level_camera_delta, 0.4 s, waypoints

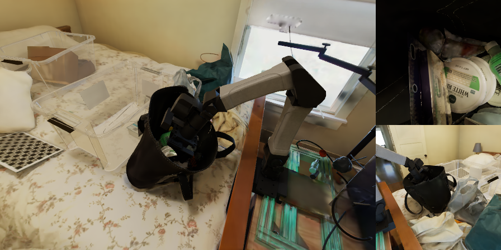R 19 529 473, -47 88 -1, 10 6 99, 74. Camera 677, 4 63 77, 100 -6 0

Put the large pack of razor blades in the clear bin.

R500500499500500500443
